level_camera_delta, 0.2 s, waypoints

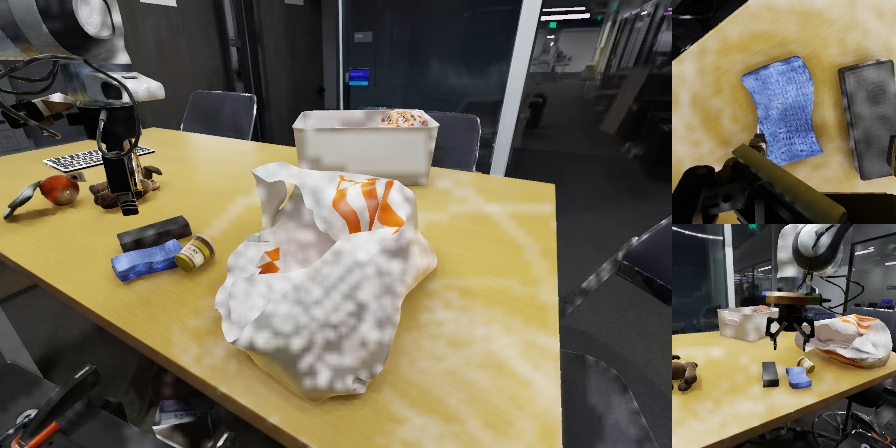R -348 226 519, -3 100 -3, -42 2 91, 83. Camera 333, -1 46 89, 100 1 0

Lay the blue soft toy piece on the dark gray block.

R510497485504492498501
